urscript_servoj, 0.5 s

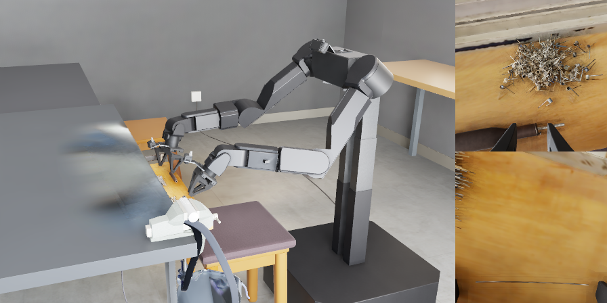R joints -53 7 9 -34 -11 16 70, 644 -222 13, 26 8 -96, 26 -97 -1, 99. L joints 41 -8 -29 62 23 11 -56, 642 128 50, 64 -11 -76, -18 -98 -1, 22. Camera 1087 1681 787, -33 -88 -34, -94 35 0
servoj([-0.9199, 0.1230, 0.1624, -0.5948, -0.1934, 0.2803, 1.2277]) # right
rq_move(3) # right
servoj([0.7141, -0.1437, -0.5037, 1.0834, 0.4007, 0.1896, -0.9711]) # left
rq_move(200) # left

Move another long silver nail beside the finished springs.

servoj([-0.9356, 0.1194, 0.1706, -0.5457, -0.1813, 0.2741, 1.1886]) # right
servoj([0.5550, -0.2685, -0.4604, 1.3867, 0.4094, 0.2116, -1.0623]) # left
rq_move(197) # left
